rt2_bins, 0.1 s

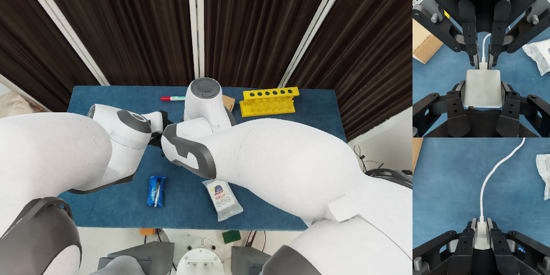R 468 46 109, -2 12 -99, -99 -17 0, 13. L 459 94 102, 12 -62 -77, -98 -18 0, 48. Camera 178 -14 879, 36 2 -93, 6 -100 0

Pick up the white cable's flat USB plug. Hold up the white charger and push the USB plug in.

0 128 124 128 128 128 128 254 128 128 128 128 128 128 230
